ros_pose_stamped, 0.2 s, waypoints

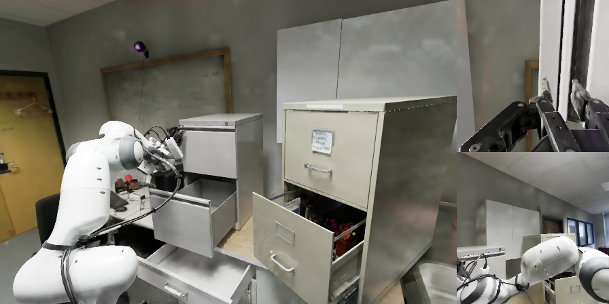R 772 395 631, 86 -3 50, 51 5 -86, 30. Camera -171 -547 806, 81 53 -24, 54 -84 -4
pose: {position: {x: 0.7721, y: 0.3955, z: 0.6312}, orientation: {x: -0.335, y: 0.368, z: -0.604, w: 0.623}}
gripper: {position: 0.0302}

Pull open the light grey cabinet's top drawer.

pose: {position: {x: 0.7875, y: 0.3973, z: 0.6343}, orientation: {x: -0.335, y: 0.368, z: -0.604, w: 0.623}}
gripper: {position: 0.0305}
